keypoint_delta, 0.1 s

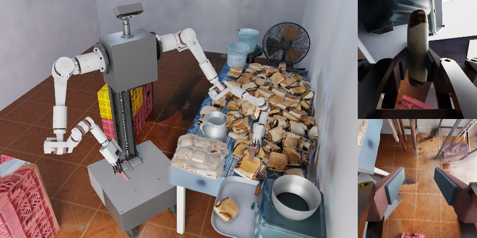R -233 1052 1076, 49 87 -12, -25 0 -97, 50. L 375 1087 1214, -34 46 -82, -35 -87 -35, 25. Base. Head 0 52. Camera 1324, 0 56 83, 100 0 0

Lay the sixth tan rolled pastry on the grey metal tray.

R500500500502500504499500496 L473517472502509503495501504 B500500500 E500499
